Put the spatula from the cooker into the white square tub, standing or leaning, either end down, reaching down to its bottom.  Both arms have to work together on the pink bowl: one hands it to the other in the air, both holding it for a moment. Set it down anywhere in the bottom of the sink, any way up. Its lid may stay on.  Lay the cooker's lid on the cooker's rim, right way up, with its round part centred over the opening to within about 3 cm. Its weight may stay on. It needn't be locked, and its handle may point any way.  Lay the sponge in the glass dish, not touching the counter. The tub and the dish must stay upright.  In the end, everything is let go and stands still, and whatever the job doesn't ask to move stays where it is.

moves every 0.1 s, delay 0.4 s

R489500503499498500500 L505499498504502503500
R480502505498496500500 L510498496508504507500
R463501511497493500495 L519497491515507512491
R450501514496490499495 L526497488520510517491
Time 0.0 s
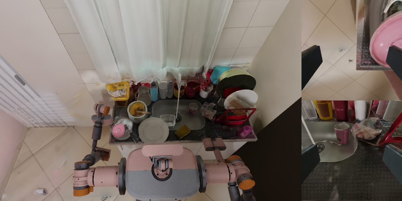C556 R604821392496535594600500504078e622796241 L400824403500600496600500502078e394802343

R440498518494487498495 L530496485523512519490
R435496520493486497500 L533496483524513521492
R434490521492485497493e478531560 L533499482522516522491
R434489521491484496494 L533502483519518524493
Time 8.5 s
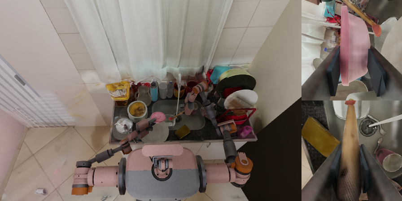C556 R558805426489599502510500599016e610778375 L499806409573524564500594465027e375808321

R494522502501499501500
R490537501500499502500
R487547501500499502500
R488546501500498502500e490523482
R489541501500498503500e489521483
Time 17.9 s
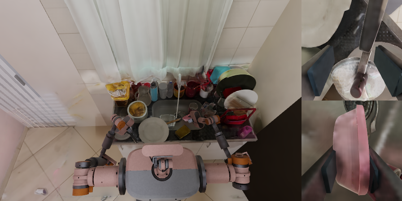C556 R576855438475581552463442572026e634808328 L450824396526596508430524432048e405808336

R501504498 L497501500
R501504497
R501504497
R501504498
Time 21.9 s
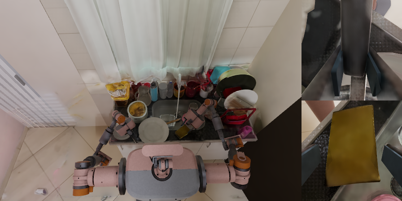C556 R560836403451579463440500580075e623796355 L450839393528595487420516442022e396806339

R491516494 L500472500499493503490
R493515494 L501463502499487505490
R495514495 L508456510498482507490
R495513496 L514454517497477508490e527477535
R497508498500500500468 L520460524498479506490e523473536
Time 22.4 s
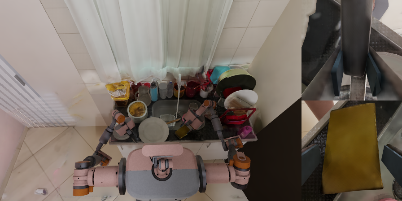C556 R558839402451579464440500580075e622797354 L450836392526595486422512439022e397805341

R499503499500500500468 L522468527498481505490
R500502500500500500481 L531482537499483503490
R500501500500500500481 L538493544500486501490e515469529
R500501500500500500481 L542497548500486500490e511465530
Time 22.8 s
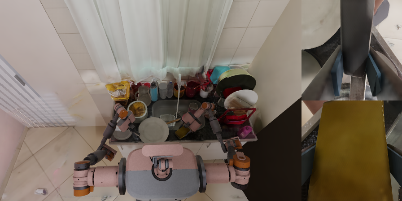C556 R556844400451579464440500580069e621799352 L453819397520597488442502418022e406798351

R500500500 L542499549500486500490
R500490500 L541499549500486500490
R500480500500502500490 L543497548501486500490e523454526
R498466500500503500490 L535500539500489501490e515456523
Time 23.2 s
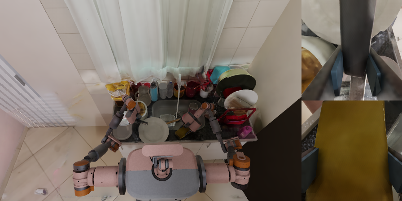C556 R556844400451579464440500580063e621799352 L464813410520598491462499408022e414788362

R497455500501504500490 L528500534501492501490
R485461501501505500490 L517506521500494500490
R474470500501506500490 L511510511
R456484499501508501490 L505513505e493491506
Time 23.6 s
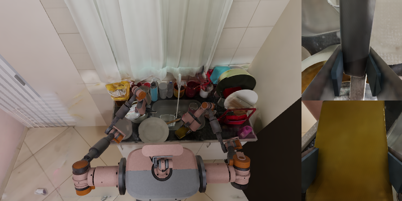C556 R556839400450579464441500581063e620799352 L483813433521598496485499401022e424772373

R443494498501510501490 L502513503501500500490e487494506
R436500496500511501490 L498508501
R434500496500511501490 L499503501
R440500496500510500490 L499503500
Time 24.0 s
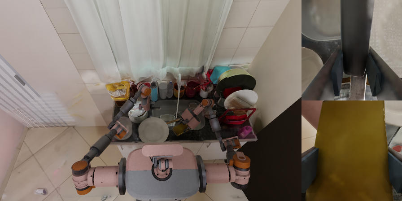C556 R548825400448579469450500586063e617798354 L489816441521598497492499400022e428763377

R447500496501508500490 L499502500e491492505
R463500497501506501490 L499502500e490490506
R475500498500504501490 L497502501
R488500499 L498502500
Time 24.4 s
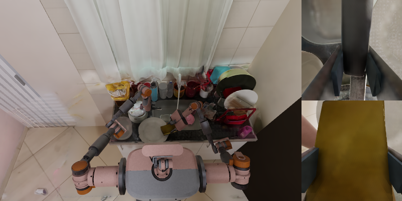C556 R523825399443579479466500594063e604802351 L491817441522598498492500400022e426760378

R496499499 L498502500
L498502500
L499502500
L499502500
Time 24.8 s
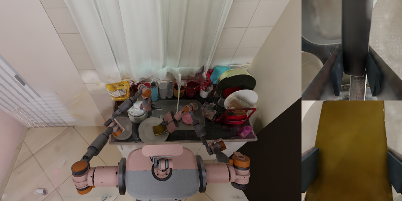C556 R509825398441579484473499596063e596803349 L491817441522598498491500400022e423758380

L498502500
L498502500
L499503500
L499502500500500500525
L498502500500500501525
L498500500499499501516
L499497500e494493504
L497486499e489491505
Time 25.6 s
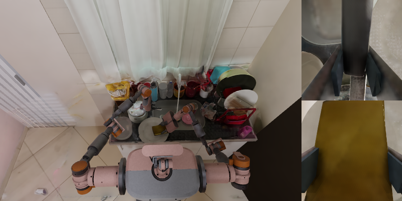C556 R509825398441579484473499596063e595803349 L491817441522597498491500400026e423758380

L494477499501500499500
L497478487501498495508
L500484474501496492508
L504495454501494487516
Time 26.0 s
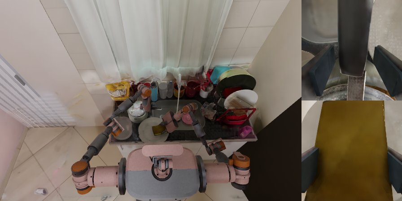C556 R509825398441579484474499596063e595803349 L490818441521598497492499400046e423757380

L507502440502492483514e450559470
L507508432502490478514e447570453
L507510431502489475510
L505513438502488474500
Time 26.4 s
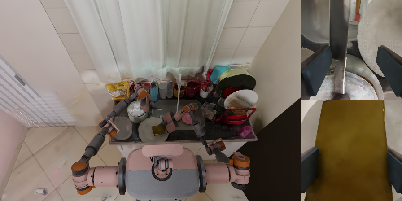C556 R509825398441579484473499596063e595803349 L489810436527596499496501400054e414761380

L504513446502488475500
L502511461501491482500
L501509473500494488500
L500504489500497494500
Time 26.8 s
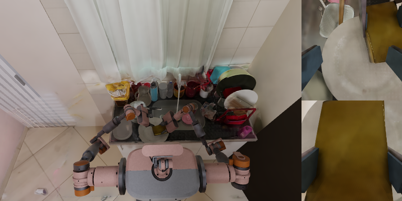C556 R509825398441579484473499596063e595803349 L494812407558581511514503401077e394790358

L500503495
hold
hold
hold
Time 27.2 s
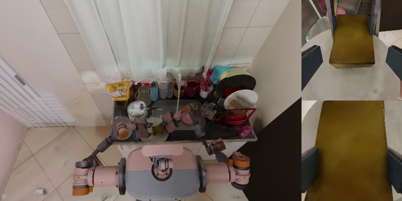C556 R509825398441579484473499596063e595803349 L496815394573565520526500403077e386807333

L504509503500502500500
L507517506500504500500
L508519506
L509515505
L509513503
L509513502
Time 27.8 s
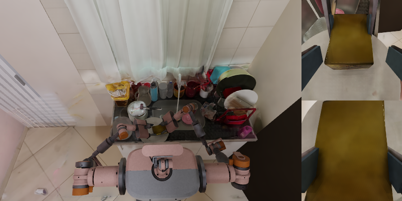C556 R509825398441579484473499596063e595803349 L497817394574564519524500403077e386808332

L505508501500500500466
L502503500500500500466
L500500500500500500484
L500500500500500500485
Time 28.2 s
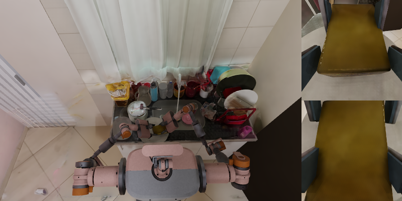C556 R509825398441579484474499596063e595803349 L500823396574564518523500403077e388808332

L500500500500500500485
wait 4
R500500500500500500515
R500501500500500500515
R500500500500499500506
hold
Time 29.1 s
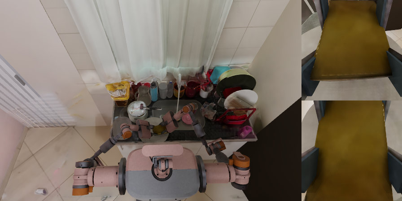C556 R509825398441579484473499596063e595803349 L501825396574564518523500403059e389808332

hold
hold
R508491502
R515481504501501500500
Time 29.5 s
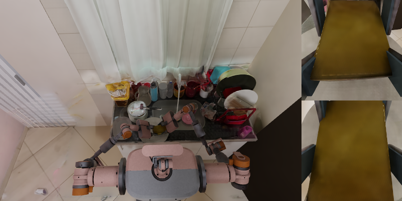C556 R509825397441579484474500596078e595803350 L501825396574564518523500403059e389808332

R532475506501509501500 L494500498500494500490
R547474506501516502500 L488500495500489500490
R560482504501525503500 L481501491501481499490
R564488503501532504500 L476502490501474499490
R569491502502534504500 L477503490502471498490
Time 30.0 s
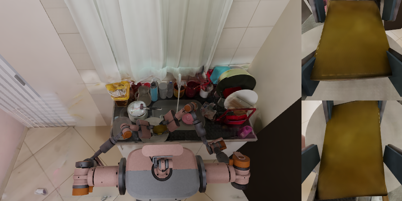C556 R513820398440579486476499597078e598803349 L500825396574564519525500403059e389809329

R570490502502534504500 L480502493503469497490
R565491502502532504500 L481503493503468497490
R558492501502529503500 L481503493503468497490
R542495500501520502500 L478504493503467497490e543490430
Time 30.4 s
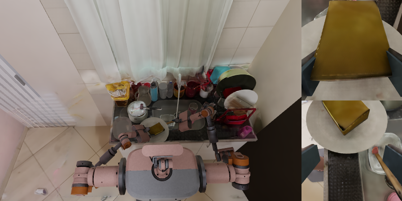C556 R536812401435575510514499599078e611809337 L492826394565563542554501416059e394815309

R528497500501513502500 L477505494503467498490e538485443
R513498500500507501500 L465506495503469500490
R504500500e507499498 L453507497502469499490
Re507498501 L441510500500473500490e504494486
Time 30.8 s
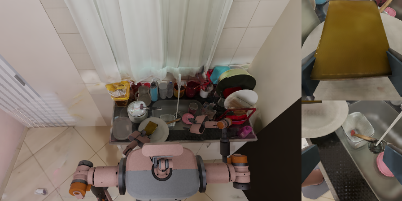C556 R561808402442571539555499584078e621813319 L482825393540557571587501451059e413817277

L434512503498477501490e483505505
L434513514496487502490
L437515522494494501490
L447514524494498500490e449515539
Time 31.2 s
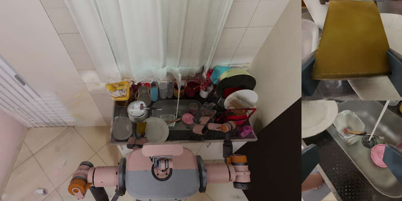C556 R566808402445571544563500578078e624814314 L469827392509554584600499490059e427811258

L457513523494501500490e441512542
L473512517497502501490
L485512509
L495514504e482500505
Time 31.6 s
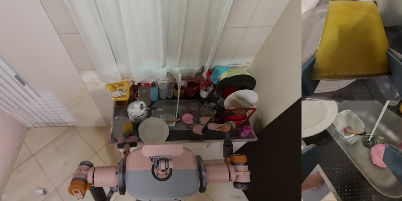C556 R566808402445571545562499578078e624814315 L441835396490561579599500512059e417814264

L498515501e483499505
L498508501
L500503501
hold
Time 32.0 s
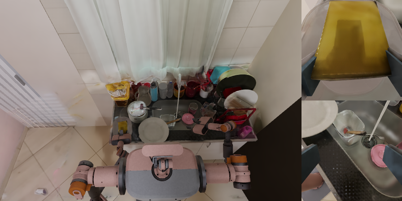C556 R566808402445571544562499578078e624814315 L431840401491564577599500512059e403817273

hold
hold
hold
L500499500499501500519
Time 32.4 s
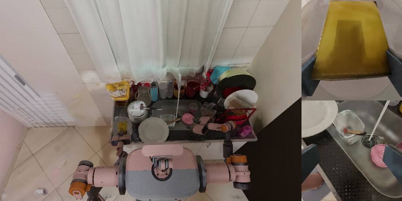C556 R566808402445571544562499578078e624814315 L430843401491563577599500511059e399817274

L500499499499501500519
L500498498500500500508
L500498497
L501491493
L501485487e497499495
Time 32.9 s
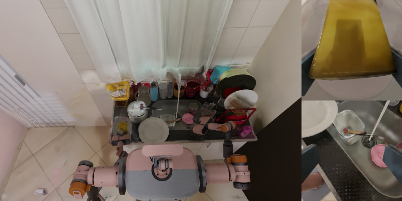C556 R566808402445571544562499578078e624814315 L430843401492564576599500511073e399817274

L501483484503495500500e504498488
L501483484506492501500
L502485483508489502500
L502485482510486502500
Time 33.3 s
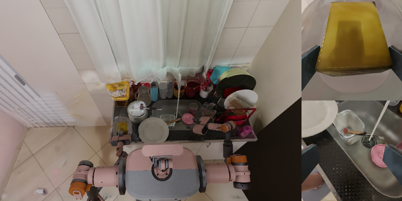C556 R566808402445571544562499578078e624814315 L430842400491564576599501511077e399817274

L502489485507489502500e512498490
L502493490504492502500e499501503
L501496495503497502500
hold
